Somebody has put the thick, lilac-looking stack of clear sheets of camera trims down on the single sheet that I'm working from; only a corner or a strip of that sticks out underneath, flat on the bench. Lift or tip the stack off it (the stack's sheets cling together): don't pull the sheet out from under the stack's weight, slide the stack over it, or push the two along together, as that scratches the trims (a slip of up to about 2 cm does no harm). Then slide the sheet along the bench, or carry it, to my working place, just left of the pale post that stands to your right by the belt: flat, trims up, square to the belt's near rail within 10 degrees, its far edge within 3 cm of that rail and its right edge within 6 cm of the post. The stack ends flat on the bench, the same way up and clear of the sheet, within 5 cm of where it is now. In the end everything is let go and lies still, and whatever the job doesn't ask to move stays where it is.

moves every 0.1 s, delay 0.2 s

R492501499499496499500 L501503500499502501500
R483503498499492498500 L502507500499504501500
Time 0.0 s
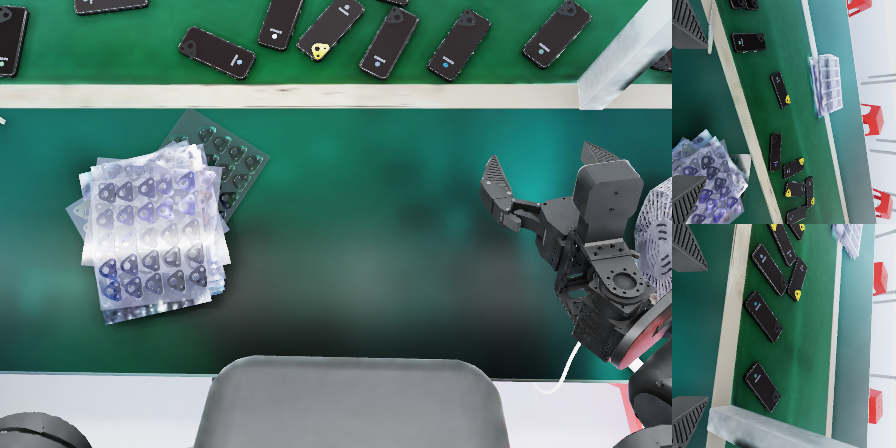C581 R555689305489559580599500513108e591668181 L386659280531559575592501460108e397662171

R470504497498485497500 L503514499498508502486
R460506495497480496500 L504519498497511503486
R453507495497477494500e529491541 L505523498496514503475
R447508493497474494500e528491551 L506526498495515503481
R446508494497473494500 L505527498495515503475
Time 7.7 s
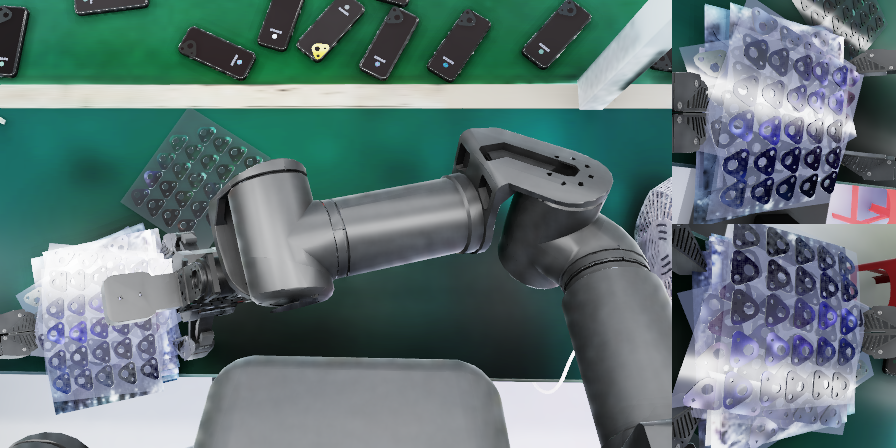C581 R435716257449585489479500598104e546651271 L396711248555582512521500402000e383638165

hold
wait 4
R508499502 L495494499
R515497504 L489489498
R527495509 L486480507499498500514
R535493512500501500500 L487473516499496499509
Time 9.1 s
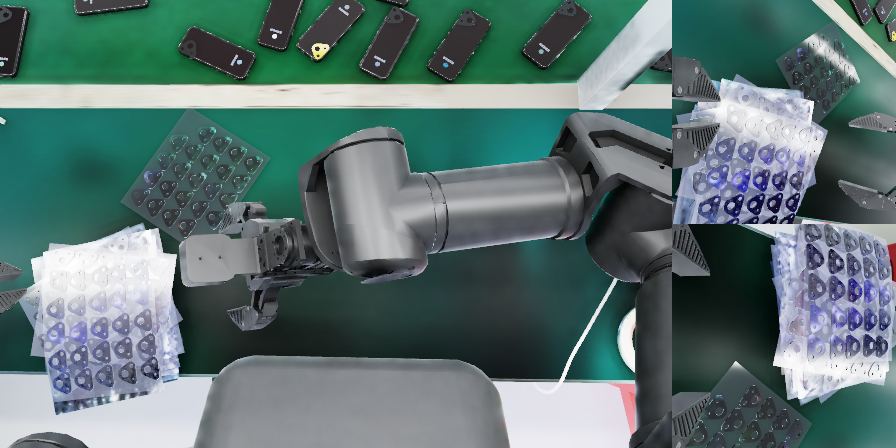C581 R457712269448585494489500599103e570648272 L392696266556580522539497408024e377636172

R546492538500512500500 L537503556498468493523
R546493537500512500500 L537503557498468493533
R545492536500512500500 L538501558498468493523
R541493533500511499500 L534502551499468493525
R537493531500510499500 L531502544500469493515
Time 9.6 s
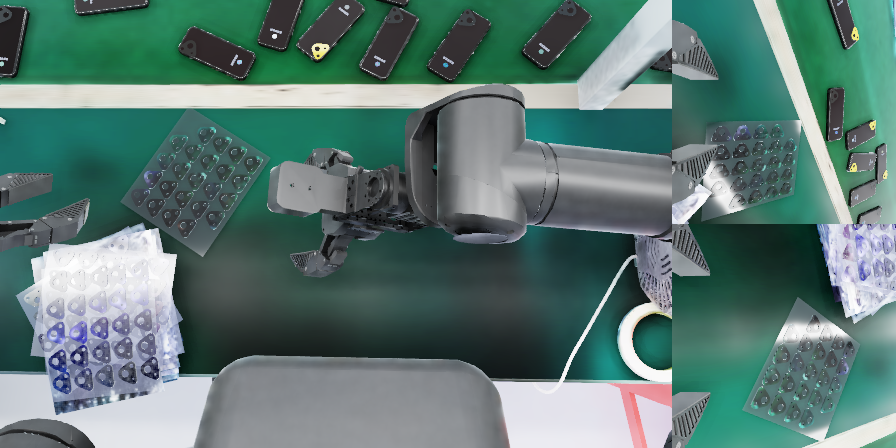C581 R479709285448585504508500600103e589643267 L406698293544576547582486445062e377647181

R525495522500507500500 L528505534500468492513
R518497516501505500500 L520511528499464492507e577548527
R508499507 L520519524497458490508e591542517
R503499502 L524522524496453489506e602535510
L528523524496451487508e597524502
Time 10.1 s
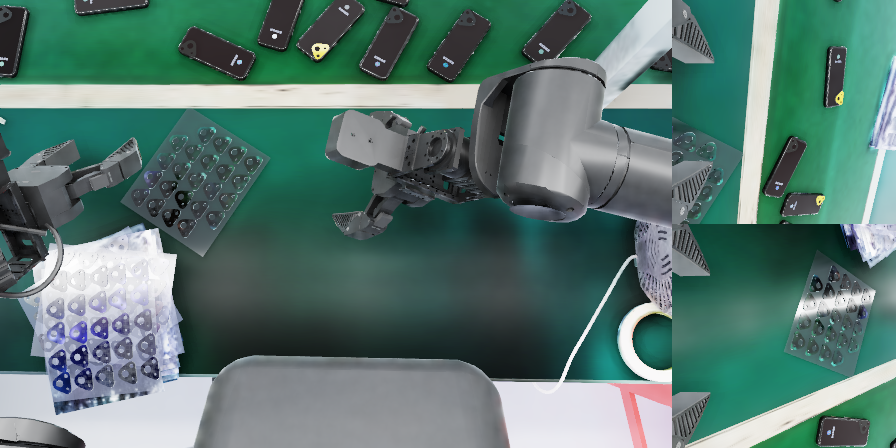C581 R495706298450586511522500598103e601638261 L417701311521574564597477494090e401678200

L532522520496454487505e567511494
L532515513498475491505
L519517507498485495500
L510514503498492497500e494499497
L507511499e483498495
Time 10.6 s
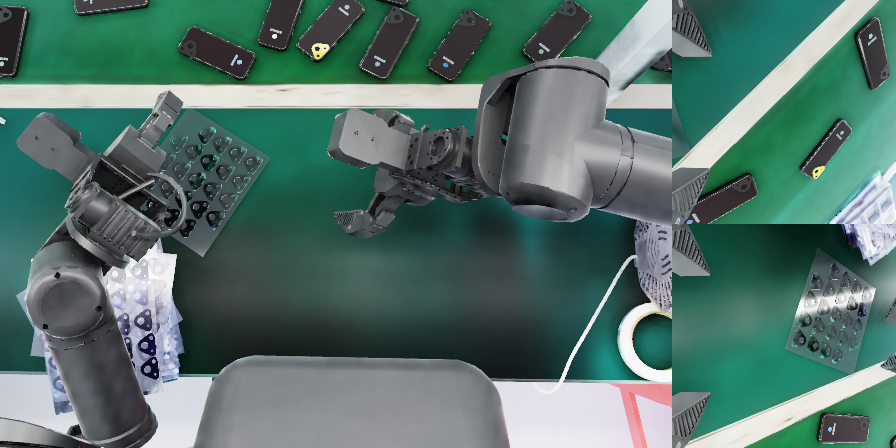C581 R496706298450586512523500597103e601638261 L425711322485577562571464561099e434687200

L501508498
L502506498
L501504499e482497496
L500504498e475496496
L502506497
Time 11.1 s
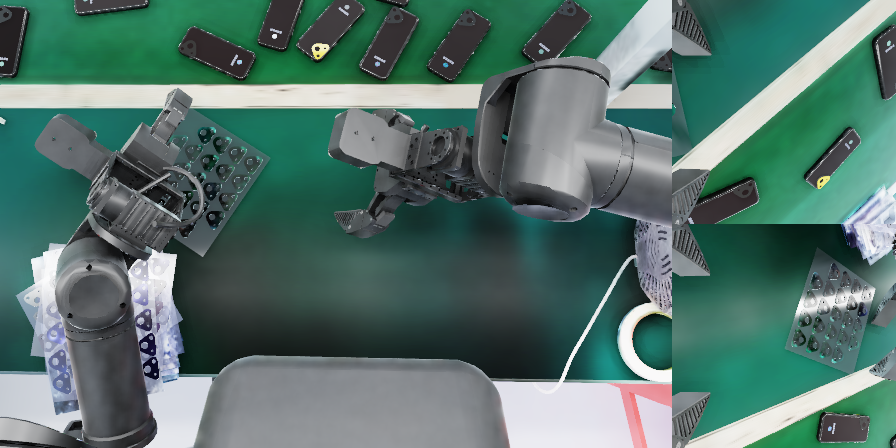C581 R496706298450586512523500597103e601638261 L427715323484578561567463564100e430687199

L503506498
L501504499e482496498
L501505498e476495498
L501505497
L502505497
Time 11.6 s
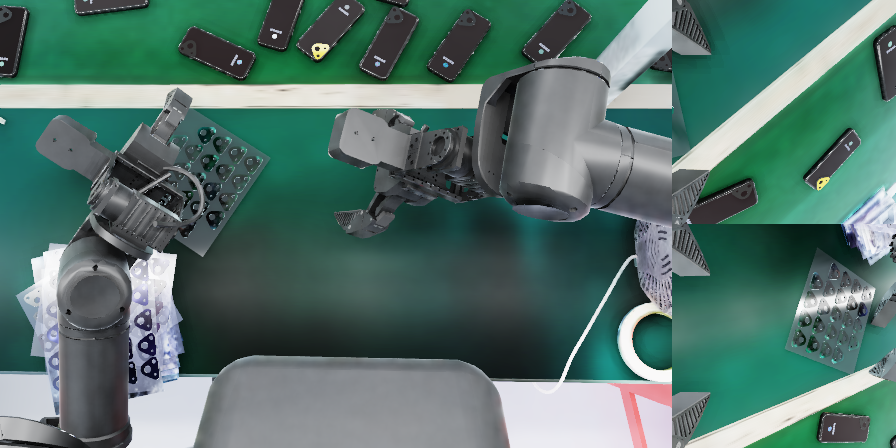C581 R496706298450586512523500597103e601638261 L427715323484577561567463564101e422685199

L502505497
L502505497
L502504497
L502504497
L502504497
L502504497
L502504497
L502504497
L501504497
L501504497
L502504497
L504503496
L506502495
L508500495e489496497
L509499495500501500500e485495498
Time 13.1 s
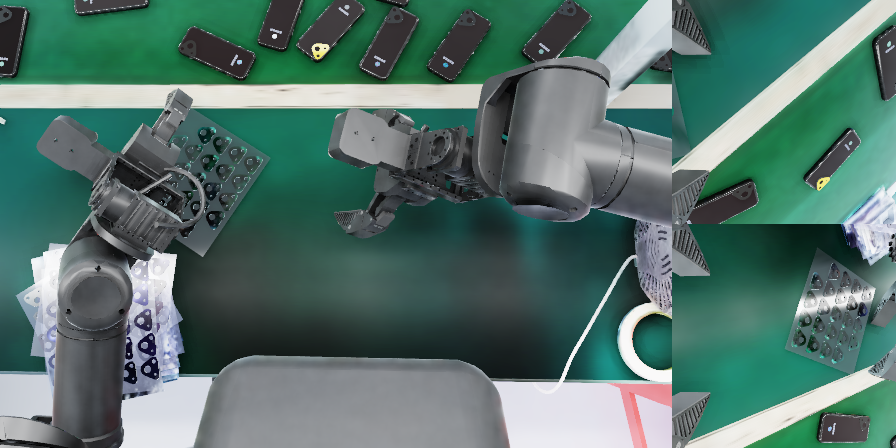C581 R496706298450586512523500597103e601638261 L427716323483577561567464564101e419685199

L509499495
L508499495500499500500
L510499494500497500500
L513499493500497499500e502500497
L514499493500497499500e499499498
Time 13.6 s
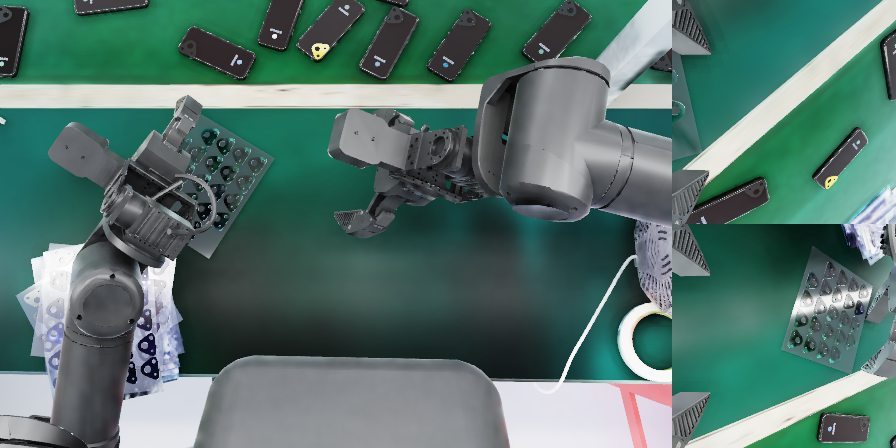C581 R496706298450586512523500597103e601638261 L430716321483578561567464565101e416684198

L513499493500497500500
L514499493501497500500
L514499493501496499500
L514499493500496499500e504501501
L514499494500497499500e500501503
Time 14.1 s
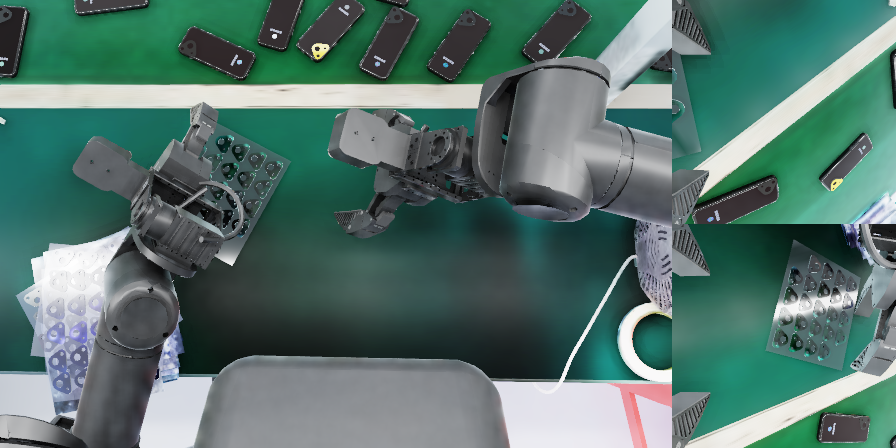C581 R496706298450586512523500597103e601638261 L436716317479577560563464569101e420684196

L514499495500497500500
L514500495500496500500
L515499496500496500500
L514499495500496499500e505502504
L514499496501497499500e502501505
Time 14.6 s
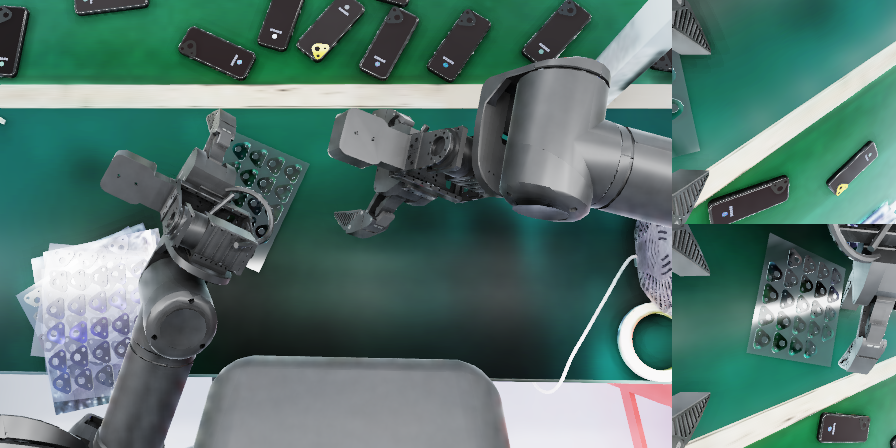C581 R496706298450586512523500597103e601638261 L442716313474578558557464574101e425685196

L513499497501497500500
L514499496500496500500
L515499496500496500500
L512499497e503501505
L508499499500498499500e497501506
